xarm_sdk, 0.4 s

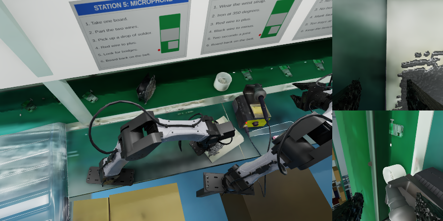R 353 -503 212, 78 25 -58, -56 -15 -82, 52. L 146 -139 26, 7 -6 -100, 58 -81 9, 45. Camera -102 6 824, 47 3 -88, 6 -100 0
right.set_servo_cartesian([352.9, -502.6, 212.0, -125.2, 1.6, -73.2])
right.set_gripper_position(470)
left.set_servo_cartesian([146.1, -138.7, 26.3, 174.9, -1.1, 35.8])
left.set_gripper_position(409)

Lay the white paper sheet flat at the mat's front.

right.set_servo_cartesian([353.0, -502.5, 212.1, -125.2, 1.6, -73.1])
right.set_gripper_position(468)
left.set_servo_cartesian([146.4, -144.1, 4.5, 174.8, -0.2, 35.3])
left.set_gripper_position(397)
